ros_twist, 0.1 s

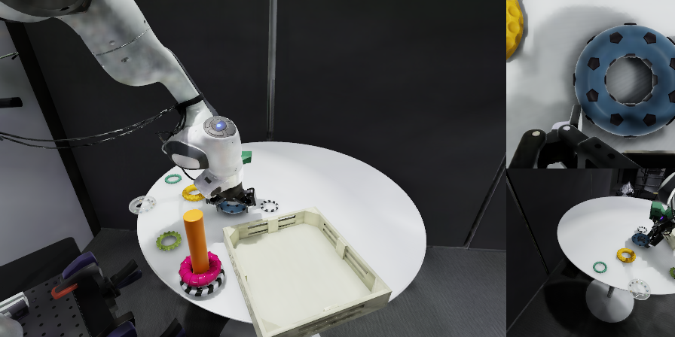R 595 42 10, 25 22 -94, 67 -74 0, 87. Camera 185 -484 536, 60 63 -49, 72 -69 0

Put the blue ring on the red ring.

twist: {linear: {x: -0.033, y: -0.028, z: 0.145}, angular: {x: 0.00, y: 0.01, z: 0.03}}
gripper: {position: 0.070}
